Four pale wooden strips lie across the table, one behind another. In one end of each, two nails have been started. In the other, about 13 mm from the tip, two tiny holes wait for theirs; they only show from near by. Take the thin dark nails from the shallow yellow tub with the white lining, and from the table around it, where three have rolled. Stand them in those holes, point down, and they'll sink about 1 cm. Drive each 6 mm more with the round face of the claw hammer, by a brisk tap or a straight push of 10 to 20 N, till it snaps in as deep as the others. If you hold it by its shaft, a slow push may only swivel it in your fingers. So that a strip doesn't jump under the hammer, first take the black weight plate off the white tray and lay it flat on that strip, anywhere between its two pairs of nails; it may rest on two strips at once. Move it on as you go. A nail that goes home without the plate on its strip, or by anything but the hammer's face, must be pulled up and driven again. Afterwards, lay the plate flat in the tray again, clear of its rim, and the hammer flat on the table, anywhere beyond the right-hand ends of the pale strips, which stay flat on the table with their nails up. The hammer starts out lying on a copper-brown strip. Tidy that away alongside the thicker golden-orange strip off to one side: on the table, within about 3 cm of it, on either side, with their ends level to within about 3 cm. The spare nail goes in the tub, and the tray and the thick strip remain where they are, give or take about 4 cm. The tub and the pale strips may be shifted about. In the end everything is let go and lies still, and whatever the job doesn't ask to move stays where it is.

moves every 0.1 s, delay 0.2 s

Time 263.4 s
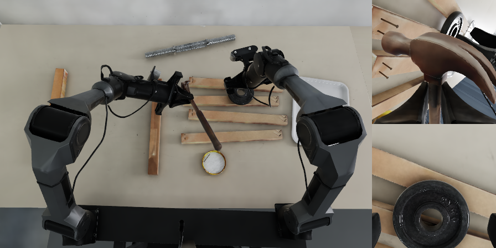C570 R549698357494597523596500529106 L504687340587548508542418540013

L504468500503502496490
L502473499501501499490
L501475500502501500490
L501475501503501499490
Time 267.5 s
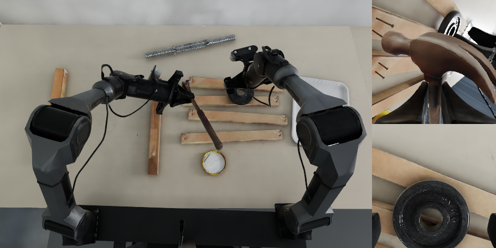C570 R549698357494597523596500529106 L504687340587548507542418539013

L497511496498500502490
L497510497498500502490
L498510497498500502490
L498509497497500502490
L498508497497500502490
L498508498
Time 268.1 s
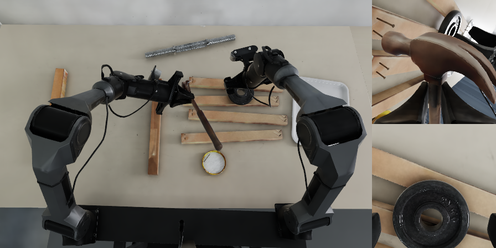C570 R549698357494597523596500529106 L504687340587548507542418539013

L498508498
L498507498
L499507498
L499506499
L499506499
L496514499497499503490
L495521498496499505490
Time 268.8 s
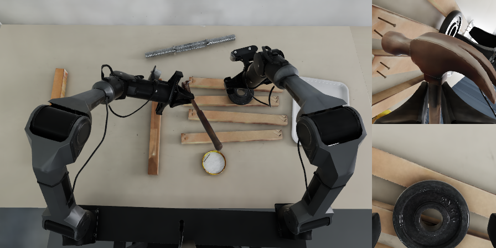C570 R549698357494597523596500529106 L504687340587548507542419540013

L493526498496499506490
L494525498496499506490
L493528497495499507490
L492531495494499507490
L490533495494498508490
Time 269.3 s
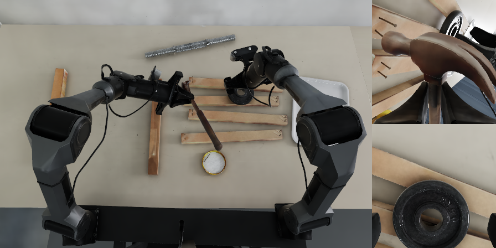C570 R549698357494597523596500529106 L504687340587549506543419540013

L490536494494498508490
L489538494494498509490
L488539494493498510490
L487541494493498510490
L488541494493498510490
L488540494493498510490
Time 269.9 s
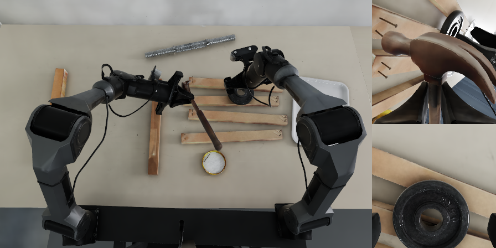C570 R549698357494597523596500529106 L504688340587549506543419540013

L488540494493498510490
L488540494493498510490
L488540494493497509490
L488540494493497509490
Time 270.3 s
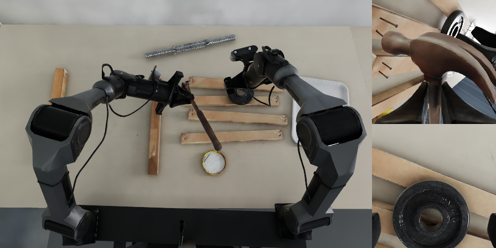C570 R549698357494597523596500529106 L504688340587549506543419540013

L488540494493497509490
L488540494493497509490
L488538496494497509490
L489537499495496509490
L489537499495496509490
L489537498495497509490
L488537498495496509490
L488537498495496509490
L488537498495497509490
L488537498495497509490
L489537498495496509490
L489537498495496509490
L487540499495496510490
L486543500495496511490
L486544501495495511490
L486543500495495511490
L486540499495496510490
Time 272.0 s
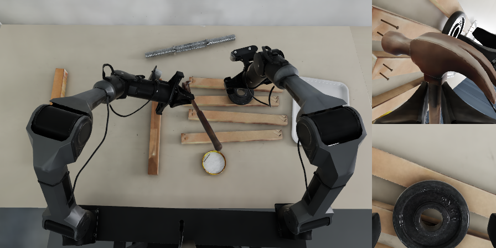C570 R549698357494597523596500529106 L504689340586550506544420539013

L486540499495496510490
L486540499495496510490
L486540499495496510490
L486540499495496510490
L486540499495496510490
L486540499495496510490
L491526498496497506490
L496512497496499502490
L501495500499500497490
L506478504503500493490
L510463505505501490490
L514446506509502486490
